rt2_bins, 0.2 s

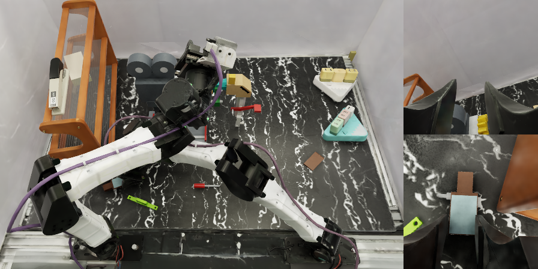R 207 292 21, -36 78 -51, 91 41 0, 34. L 359 31 433, 96 -9 25, 2 -92 -40, 34. Camera -172 -4 921, 52 4 -85, 2 -100 -4

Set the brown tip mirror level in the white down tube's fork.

0 127 129 129 128 128 130 255 128 128 128 128 128 128 159
